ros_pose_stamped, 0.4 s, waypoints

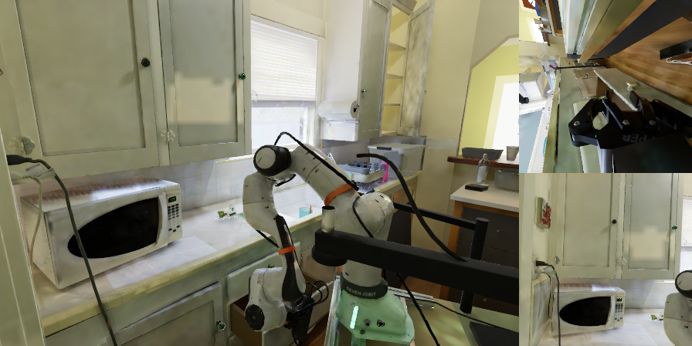R 202 -109 -186, -21 -86 -47, 12 45 -88, 52. Camera 8 795 549, 37 -90 -21, -93 -38 0
pose: {position: {x: 0.2024, y: -0.1092, z: -0.1858}, orientation: {x: -0.105, y: -0.850, z: 0.512, w: 0.059}}
gripper: {position: 0.0516}

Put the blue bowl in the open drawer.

pose: {position: {x: 0.2768, y: -0.1872, z: -0.0232}, orientation: {x: -0.119, y: -0.927, z: 0.355, w: 0.030}}
gripper: {position: 0.0399}
